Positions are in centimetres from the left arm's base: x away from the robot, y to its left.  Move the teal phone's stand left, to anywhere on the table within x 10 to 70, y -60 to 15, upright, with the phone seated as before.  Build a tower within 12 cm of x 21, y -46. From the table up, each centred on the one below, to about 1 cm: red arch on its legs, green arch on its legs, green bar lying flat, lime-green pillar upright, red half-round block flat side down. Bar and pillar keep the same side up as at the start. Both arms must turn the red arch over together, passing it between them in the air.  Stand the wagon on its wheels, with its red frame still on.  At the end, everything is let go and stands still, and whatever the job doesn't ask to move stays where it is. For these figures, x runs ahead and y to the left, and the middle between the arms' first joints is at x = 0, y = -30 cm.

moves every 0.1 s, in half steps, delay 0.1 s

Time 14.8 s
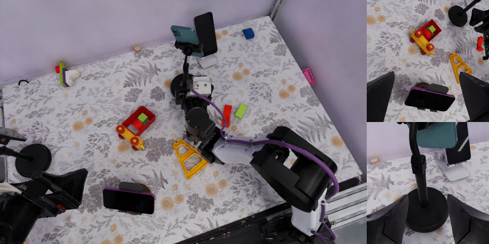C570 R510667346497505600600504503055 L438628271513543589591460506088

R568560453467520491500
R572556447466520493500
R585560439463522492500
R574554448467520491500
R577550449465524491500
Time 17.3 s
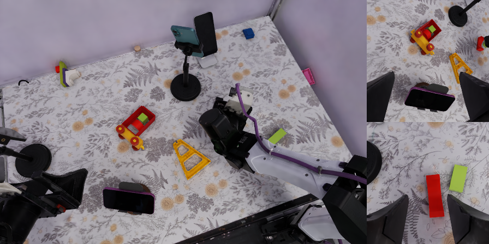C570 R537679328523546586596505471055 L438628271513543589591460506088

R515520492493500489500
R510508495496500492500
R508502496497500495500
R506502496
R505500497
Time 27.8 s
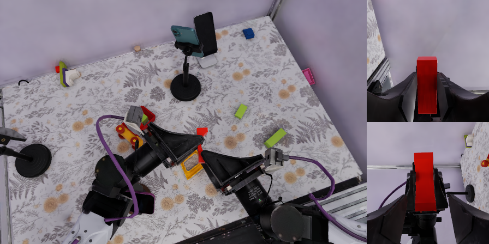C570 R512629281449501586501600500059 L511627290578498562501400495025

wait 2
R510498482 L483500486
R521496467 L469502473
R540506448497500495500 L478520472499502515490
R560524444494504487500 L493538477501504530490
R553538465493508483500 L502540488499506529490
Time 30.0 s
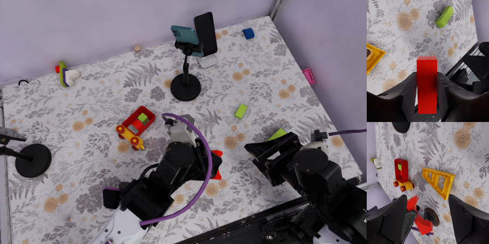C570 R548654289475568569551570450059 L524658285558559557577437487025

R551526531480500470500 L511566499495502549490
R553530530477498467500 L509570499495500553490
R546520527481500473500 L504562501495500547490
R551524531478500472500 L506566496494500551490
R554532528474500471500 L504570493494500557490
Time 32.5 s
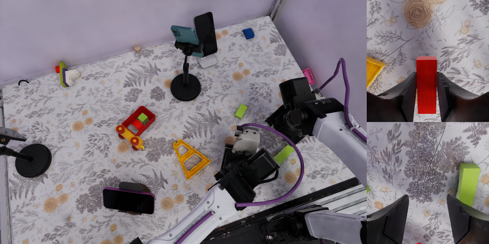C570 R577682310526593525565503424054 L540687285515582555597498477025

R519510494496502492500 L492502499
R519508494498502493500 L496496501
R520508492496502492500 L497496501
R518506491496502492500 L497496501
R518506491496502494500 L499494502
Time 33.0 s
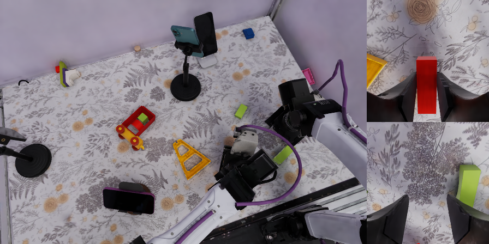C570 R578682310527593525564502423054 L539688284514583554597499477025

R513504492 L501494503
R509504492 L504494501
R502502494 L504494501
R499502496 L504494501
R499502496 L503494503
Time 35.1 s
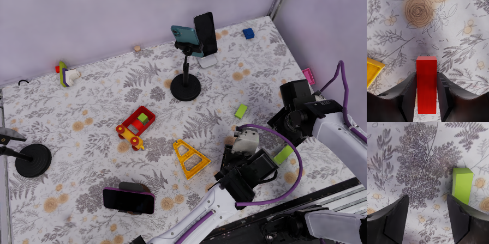C570 R580683309529593524564500423054 L540688285516582556597497477025

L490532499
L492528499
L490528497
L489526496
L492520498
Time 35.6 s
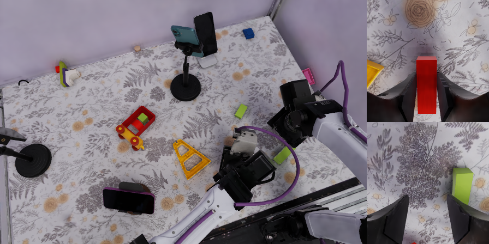C570 R580683309529593524564500423054 L540690285515581556597498477025

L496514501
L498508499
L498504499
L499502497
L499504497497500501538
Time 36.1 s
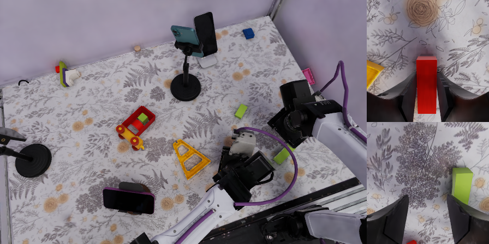C570 R580683309529593523564499423054 L539692285514581556597499478025

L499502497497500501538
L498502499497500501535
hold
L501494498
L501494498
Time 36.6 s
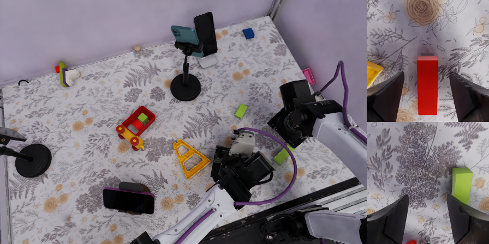C570 R580683309529593523564499423054 L539693285513582556597499478062

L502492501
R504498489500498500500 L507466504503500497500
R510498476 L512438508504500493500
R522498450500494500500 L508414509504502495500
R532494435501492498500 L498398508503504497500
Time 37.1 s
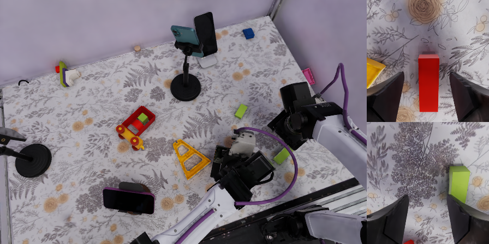C570 R580684305529593523564499423054 L539690285513582556597500478062

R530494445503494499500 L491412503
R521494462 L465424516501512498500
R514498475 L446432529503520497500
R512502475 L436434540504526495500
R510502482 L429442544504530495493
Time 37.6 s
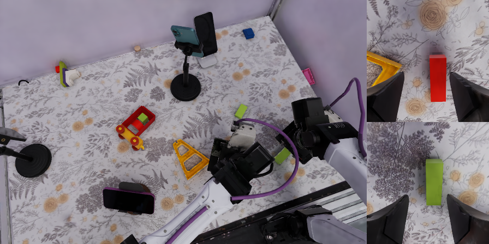C570 R584683297529592525566500425054 L531683289512584553596503473062

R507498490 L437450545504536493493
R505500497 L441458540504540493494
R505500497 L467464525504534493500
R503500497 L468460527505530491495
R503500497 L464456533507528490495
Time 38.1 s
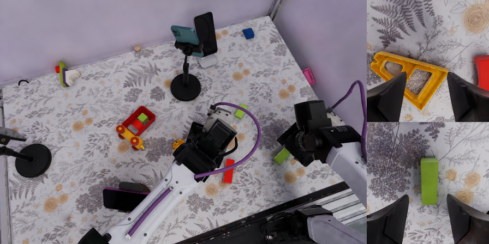C570 R585683296529592526566500425054 L516681298517585550592504461054

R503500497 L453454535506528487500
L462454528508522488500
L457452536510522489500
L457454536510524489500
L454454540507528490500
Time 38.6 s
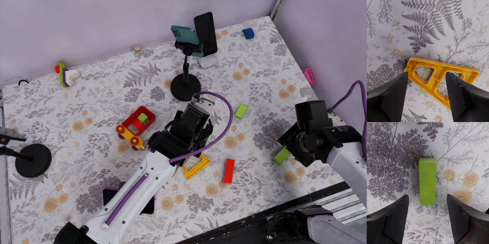C570 R585683296529592525566499425054 L505679305523585547588503453051

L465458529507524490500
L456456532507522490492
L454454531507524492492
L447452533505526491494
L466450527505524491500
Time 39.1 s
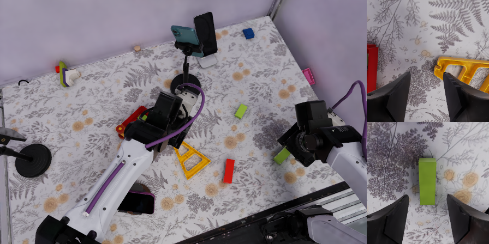C570 R585683296529592525566499425054 L492678311527586544583502445044

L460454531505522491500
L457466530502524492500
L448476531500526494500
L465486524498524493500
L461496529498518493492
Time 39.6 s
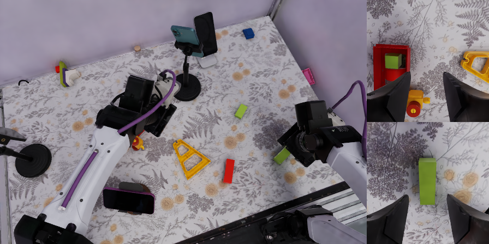C570 R585683296529592525566499425054 L479672320531584544579502439044

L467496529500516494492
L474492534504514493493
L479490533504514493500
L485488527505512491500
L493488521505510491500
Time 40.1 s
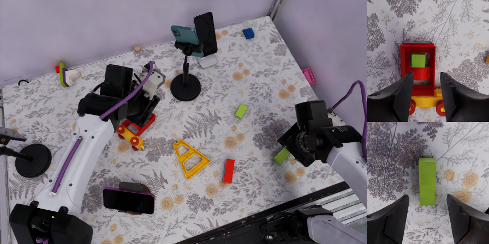C570 R585683296529592525566499425054 L470672326532584543577503436036

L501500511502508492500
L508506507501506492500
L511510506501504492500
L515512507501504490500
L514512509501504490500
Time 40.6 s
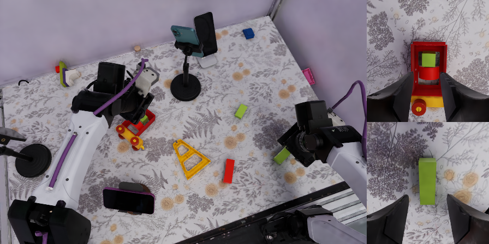C570 R585683296529592525566499425054 L467674327532584543577503436036

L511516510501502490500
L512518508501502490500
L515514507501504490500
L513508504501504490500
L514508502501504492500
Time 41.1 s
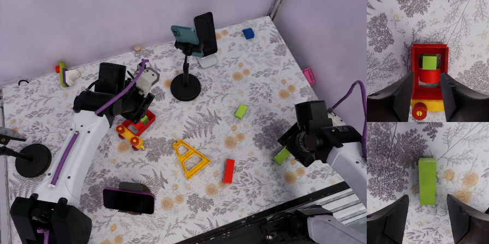C570 R585683296529592525566499425054 L467675328533584543577503436036

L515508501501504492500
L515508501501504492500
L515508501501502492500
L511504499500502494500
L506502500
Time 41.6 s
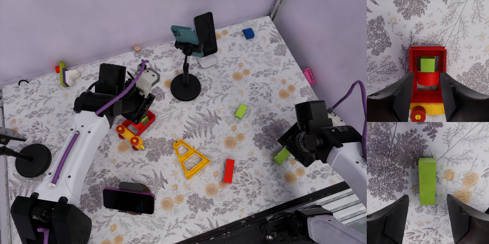C570 R585683296529592525566499425054 L468676328536583543576501435036

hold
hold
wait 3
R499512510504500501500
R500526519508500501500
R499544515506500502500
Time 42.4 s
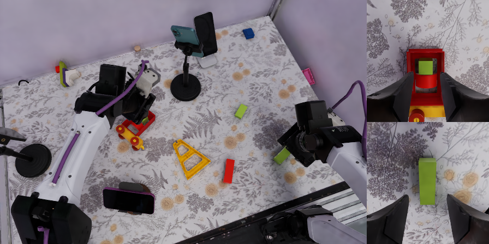C570 R585683296529592526566500425054 L469676328537582543576500435036

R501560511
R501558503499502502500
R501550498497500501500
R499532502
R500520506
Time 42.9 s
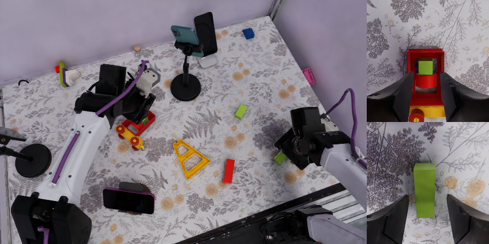C570 R586692295529593524566499425054 L469677328537582543576500435036

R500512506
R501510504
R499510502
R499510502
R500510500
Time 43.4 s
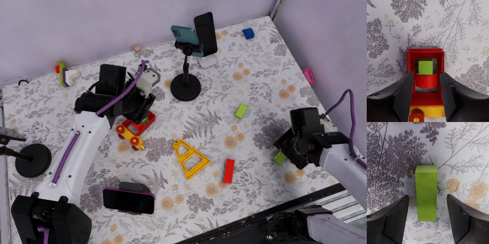C570 R586692296528593525566500425054 L469677328537582543576500435036

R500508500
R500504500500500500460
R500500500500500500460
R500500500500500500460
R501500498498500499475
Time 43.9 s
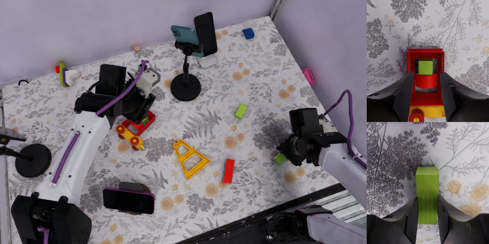C570 R586693296528593525566500425025 L469677328537582543576500435036

R500500500498500499475
R500500500498500499475
R500472506503500499490
R498446514
R486422504503496499490
R472404495503490499490
R447424476500482500490
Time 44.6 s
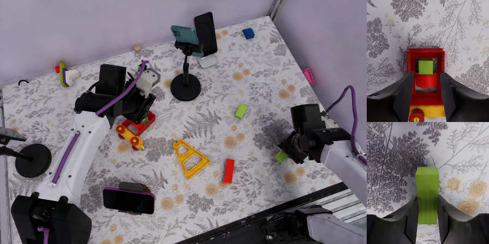C570 R585686297528592526567501426025 L469677328537583543576500435036

R426450461496476499490
R415474456494476498490
R439482468498486499490
R440476478503486499490
R436472483506484500490
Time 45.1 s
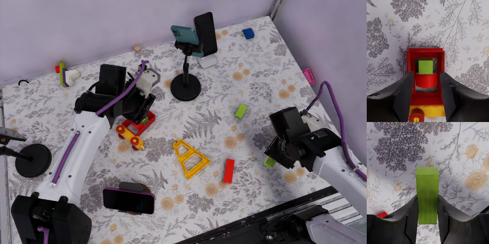C570 R571683291522594527579499439025 L469677328537583543576500435036

R417470484508478501490
R434472489508484501490
R438474490507486498490
R437476488505484497490
R420476480506476496490
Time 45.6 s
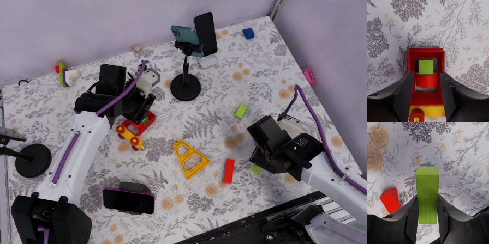C570 R558681287516594531588500453025 L469677328537583543576500435036

R439478487505482497490
R442480492507484498490
R445484495507486498490
R439484493507484498490
R439484495508484501490
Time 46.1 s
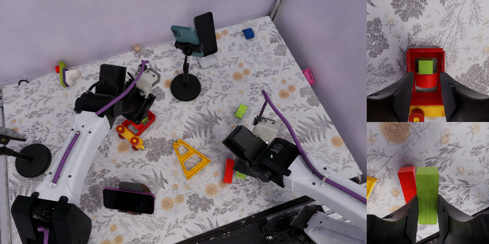C570 R544680282511594533596499471025 L469677328537583543576500435036

R449482500510488501490
R465482505510494503490
R477490507510498501490
R484496510510500501490
R486502510508500501490
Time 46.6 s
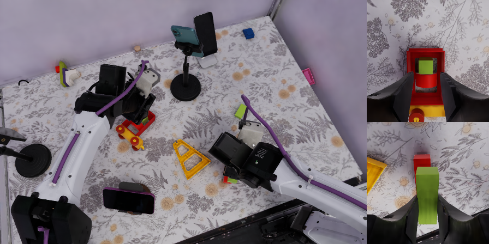C570 R539681281509594533597499478025 L469677328537583543576500435036

R489506507508500501490
R492510506506500500490
R495514503507500498490
R497514501505498497490
R500510500505498497490
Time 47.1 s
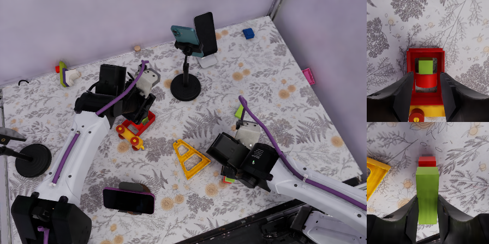C570 R538683281508594534598500478025 L469677328537583543576500435036

R499502502507500498490
R499498502507500498490
R499498502507500498490
R501498503505500497490
hold
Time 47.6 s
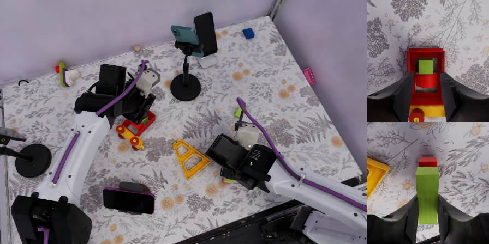C570 R537684281508593535598500479025 L469677328537583543576500435036

R501498503
hold
hold
hold
hold
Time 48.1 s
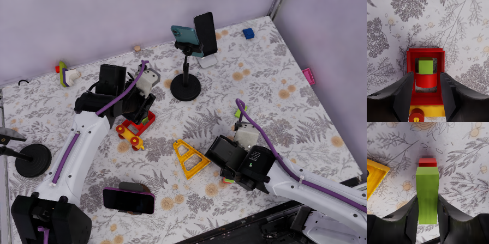C570 R537683281509593536598499479025 L469677328537583543576500435036

hold
R500508500501500503490
R497518501
R499524502
R499524502
R497518503
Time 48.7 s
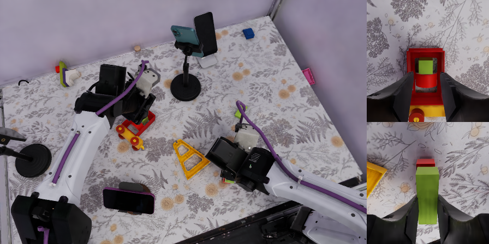C570 R538686281509593537598499478025 L469677328537583543576500435036

R497512503
R495506503
R497504503
R497504501
R499504502
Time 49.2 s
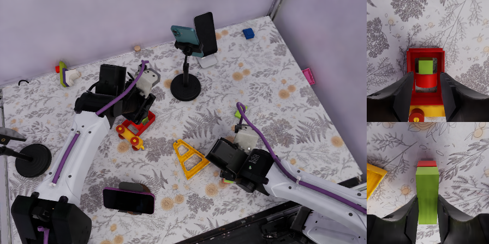C570 R538687281508592537598501478025 L469677328537583543576500435036

hold
hold
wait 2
R501502498499500497537
R501502498499500497537
R501500498499500497534
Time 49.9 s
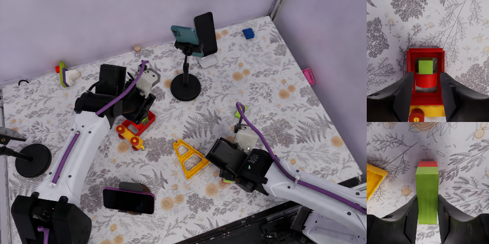C570 R538688281508593537598500478058 L469677328537583543576500435036

R500498500
R500496500
R499496502
R499496502
R492470506503500503500
R486446510504500506500
R493420510503500503500
R499404508501500503500
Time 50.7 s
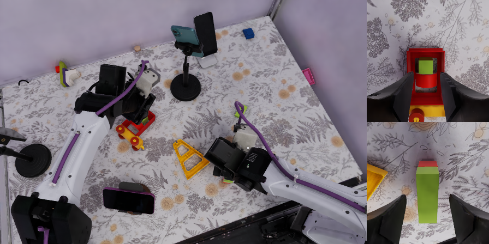C570 R536684282508592537598501478061 L469677328537583543576500435036

R520424530500504500500
R536452552497508495500
R542478564496510492500
R537490575496510494500
R529498579495506496500
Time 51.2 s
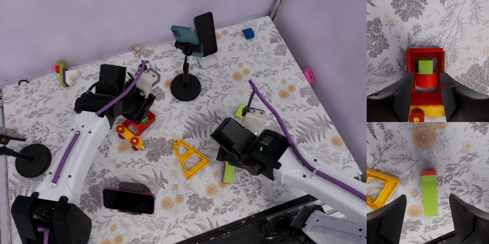C570 R539675291510592538596502472061 L469677328537583543576500435036

R527500586496508499500
R513498563
R506498567501504504495
R506496573502506507495
R512496594502512507500
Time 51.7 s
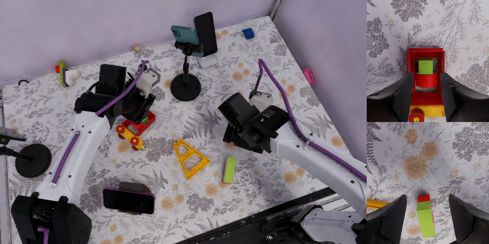C570 R546676304518592534593496463057 L469677328537583543576500435036

R515498604501514509500
R512498600501512509500
R512498599501510509500
R504496571501506509500
R504500566502504507500
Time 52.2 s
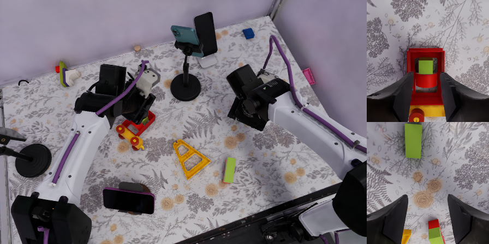C570 R551678322522592532588496452056 L469677328537583543576500435036

R502504559502504507500
R502504564504504508500
R506506561502506507500
R504504552504504508500
R499498542504502508500
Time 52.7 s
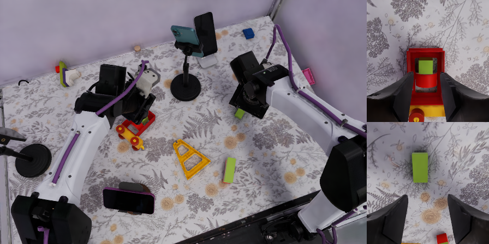C570 R553680331523592531585496448056 L469677328537583543576500435036

R497504528502500507500
R495506522502498507500
R496512520502498507500
R496514518502498507500
R497516516502498507500
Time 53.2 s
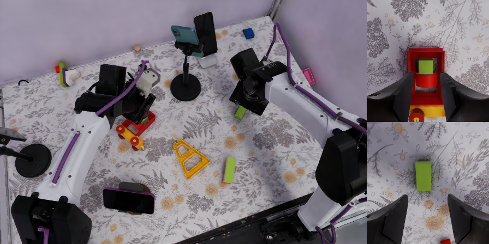C570 R553681333523592531585497447056 L469677328537583543576500435036

R496520511500498506500
R498518508500498506500
R499518504498496506500
R499514502496496505500
R499512502496496505500
